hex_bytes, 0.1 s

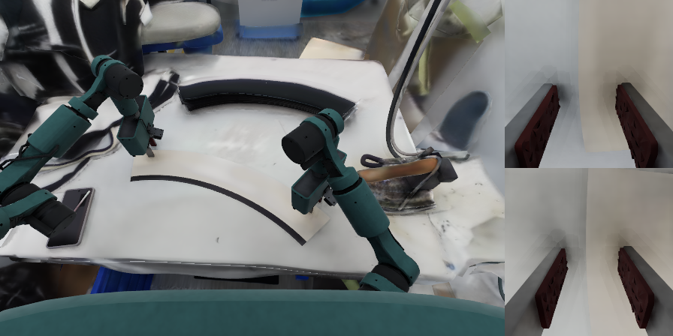R 153 589 259, 9 99 -10, -68 -1 -73, 32. L -321 589 446, -3 100 0, 4 0 -100, 33. Base. Head 0 58. Camera 607, -1 85 53, 100 2 0

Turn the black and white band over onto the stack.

80380780D800800800FFF8057FD805800800800FFF800800800800800
